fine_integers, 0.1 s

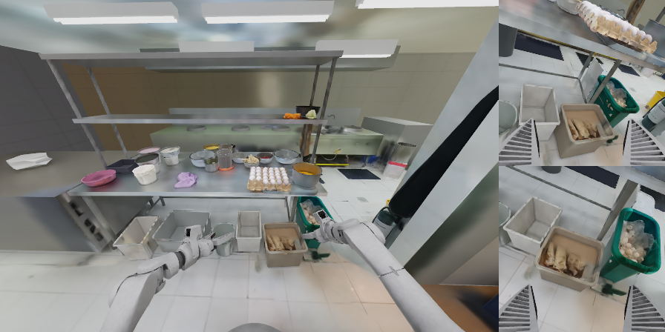R 569 -331 -51, 62 0 -79, 28 -93 23, 119. L 524 162 -11, 75 -49 -45, -31 -86 41, 113. Base. Camera 45 24 631, 89 0 -46, 0 -100 0
56868,-33134,-5076,28085,5231,9719,11881,52373,16176,-1132,23032,-1144,12207,11300,0,0,0

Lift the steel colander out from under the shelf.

59870,-35219,-778,27554,6136,9975,10947,53970,15555,3207,22061,-917,12233,10166,0,0,0
